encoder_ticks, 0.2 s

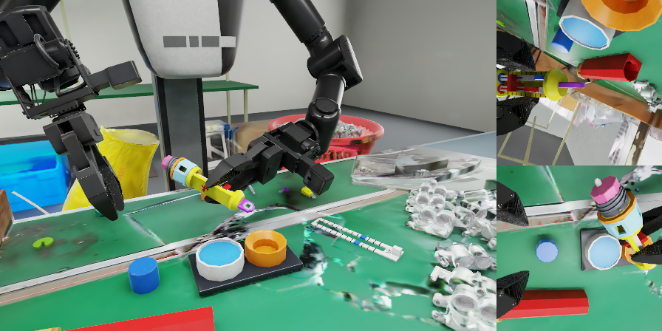R joints 14 -44 13 -133 36 41 69, 343 -234 127, 28 27 -92, 96 -16 25, 61. L joints -21 36 -60 -85 139 27 -8, 365 -79 141, 33 -93 -16, 40 -1 91, 33. Camera 835 -222 366, -85 39 -34, 42 91 -2
2203,1549,2191,535,2463,2513,2837,61,1814,2463,1369,1077,3628,2360,1963,33

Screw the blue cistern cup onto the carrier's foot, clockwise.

2119,1561,2267,576,2504,2558,2888,61,1814,2463,1369,1077,3628,2360,1963,17
